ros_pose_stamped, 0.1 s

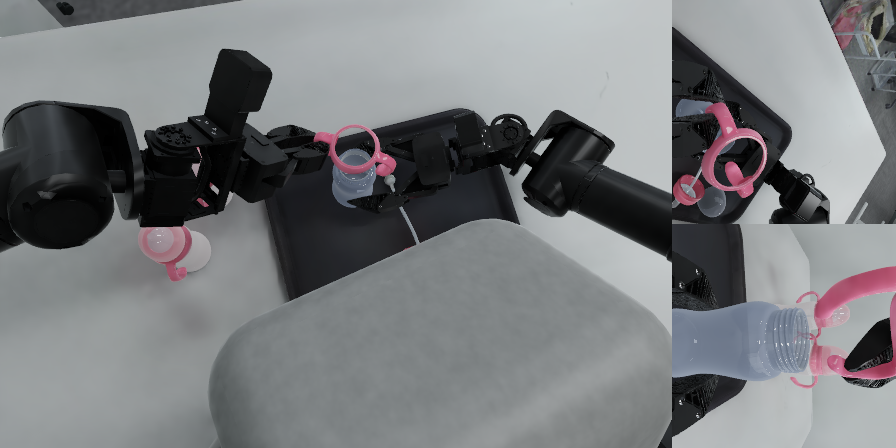R 345 -29 65, 0 97 -26, 100 0 0, 58. L 372 9 199, 30 -64 -71, -77 -60 21, 10. Camera 148 25 826, 17 -3 -98, -17 -99 0
right_pose: {position: {x: 0.3446, y: -0.0291, z: 0.0652}, orientation: {x: -0.562, y: -0.561, z: -0.429, w: 0.430}}
right_gripper: {position: 0.0585}
left_pose: {position: {x: 0.3721, y: 0.0092, z: 0.1995}, orientation: {x: 0.846, y: -0.371, z: 0.290, w: 0.251}}
left_gripper: {position: 0.0099}

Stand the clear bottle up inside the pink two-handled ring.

right_pose: {position: {x: 0.3444, y: -0.0290, z: 0.0626}, orientation: {x: -0.562, y: -0.561, z: -0.429, w: 0.430}}
right_gripper: {position: 0.0184}
left_pose: {position: {x: 0.3719, y: 0.0084, z: 0.1945}, orientation: {x: 0.844, y: -0.374, z: 0.291, w: 0.251}}
left_gripper: {position: 0.0000}
